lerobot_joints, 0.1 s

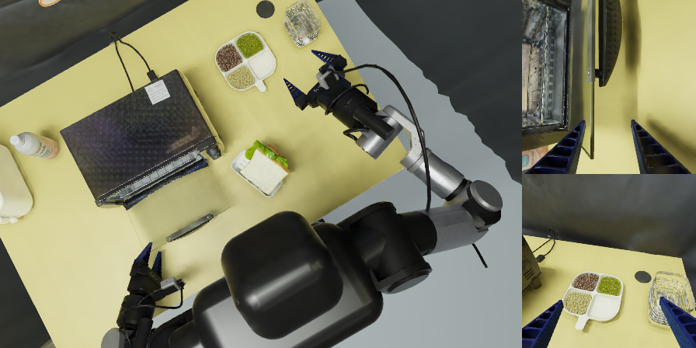R joints 16 -56 -1 -122 -37 15 -77, 438 -322 224, 92 25 -29, 27 -96 4, 103. L joints 38 59 -13 -108 -22 -21 108, 217 283 56, 63 -54 -55, -65 1 -76, 52. Camera 171 -48 1347, 7 -4 -100, -50 -87 0
{"right_j1.pos": 15.7, "right_j2.pos": -55.5, "right_j3.pos": -0.8, "right_j4.pos": -121.8, "right_j5.pos": -36.7, "right_j6.pos": 15.1, "right_j7.pos": -77.0, "right_grip.pos": 100, "left_j1.pos": 38.1, "left_j2.pos": 58.8, "left_j3.pos": -13.2, "left_j4.pos": -107.8, "left_j5.pos": -21.5, "left_j6.pos": -21.4, "left_j7.pos": 108.0, "left_grip.pos": 50}

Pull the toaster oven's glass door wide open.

{"right_j1.pos": 15.7, "right_j2.pos": -55.5, "right_j3.pos": -0.8, "right_j4.pos": -121.8, "right_j5.pos": -36.7, "right_j6.pos": 15.1, "right_j7.pos": -77.0, "right_grip.pos": 100, "left_j1.pos": 37.1, "left_j2.pos": 57.8, "left_j3.pos": -13.9, "left_j4.pos": -105.9, "left_j5.pos": -21.9, "left_j6.pos": -22.3, "left_j7.pos": 108.6, "left_grip.pos": 49}
